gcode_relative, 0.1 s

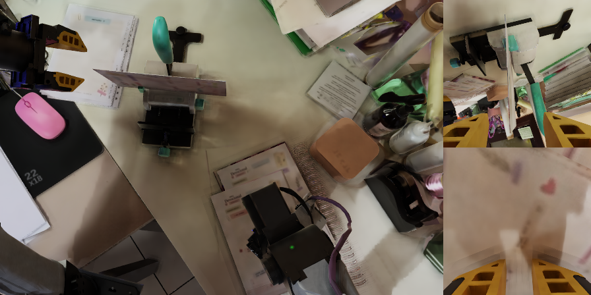R 167 -90 23, 4 4 -100, -53 -85 -5, 16. L 369 293 187, 29 -62 -73, 95 13 27, 40. Camera 156 4 758, 23 5 -97, 23 -97 0

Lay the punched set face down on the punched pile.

T1 G91 G1 X-0.9 Y0.1 Z0.0 A-0.1 B0.0 C0.0 S16.0
T2 G91 G1 X0.9 Y-2.5 Z-2.1 A0.1 B0.4 C-0.2 S41.1
